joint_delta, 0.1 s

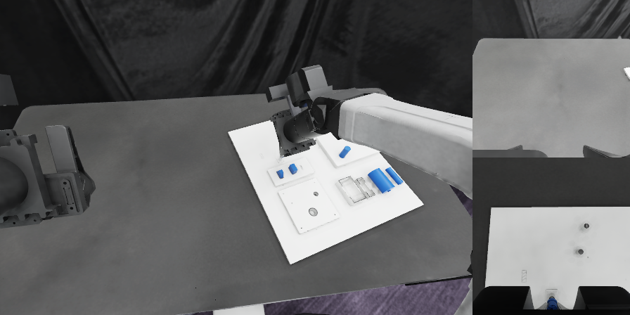R joints 11 118 88 -31 0 0, 459 -159 49, 48 9 -87, 19 -98 0, 11. L joints 0 71 71 -43 1 1, 330 246 232, 73 -1 -68, -3 -100 -1, 74. Camera 157 40 536, 53 -13 -84, -17 -98 4

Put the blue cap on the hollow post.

R500511502501497496489
